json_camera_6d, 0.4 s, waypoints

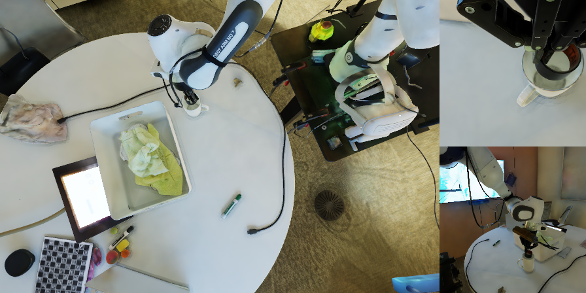R -109 -184 854, 13 34 93, -54 -77 35, 6. Camera 949, 0 -19 -98
{"arm": {"position": [-0.109, -0.184, 0.854], "rotation": [-0.833, 0.546, -0.085, -0.538, -0.767, 0.350], "gripper": 0.006}}

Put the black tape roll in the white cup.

{"arm": {"position": [-0.113, -0.175, 0.895], "rotation": [-0.833, 0.545, -0.099, -0.543, -0.768, 0.339], "gripper": 0.000}}
